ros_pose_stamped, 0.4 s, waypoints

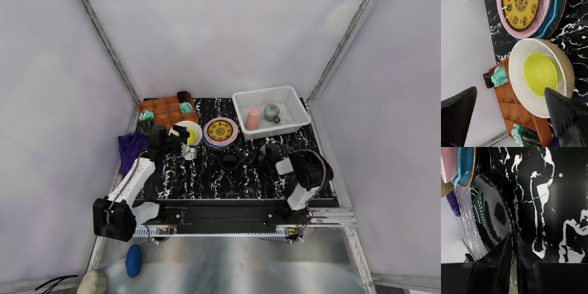R 291 -110 24, 52 66 -54, -11 -58 -81, 4. L 331 188 200, 60 -61 -52, -57 14 -81, 83. Camera -178 15 971, 51 0 -86, 0 -100 0
right_pose: {position: {x: 0.2913, y: -0.1104, z: 0.0237}, orientation: {x: -0.861, y: 0.170, z: -0.216, w: 0.428}}
right_gripper: {position: 0.0039}
left_pose: {position: {x: 0.3314, y: 0.1882, z: 0.2001}, orientation: {x: -0.452, y: 0.746, z: -0.476, w: 0.112}}
left_gripper: {position: 0.0834}

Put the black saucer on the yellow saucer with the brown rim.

right_pose: {position: {x: 0.2660, y: -0.1189, z: 0.0756}, orientation: {x: -0.859, y: 0.178, z: -0.218, w: 0.429}}
right_gripper: {position: 0.0000}
left_gripper: {position: 0.0839}
